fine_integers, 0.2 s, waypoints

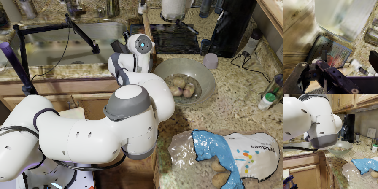R 444 529 107, 0 78 -62, -32 59 74, 73. Camera 251 -358 863, 17 57 -80, 96 -29 0
44435,52861,10704,-4353,26729,12862,7337

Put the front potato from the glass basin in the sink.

45450,49537,12990,-6555,26277,11718,7365
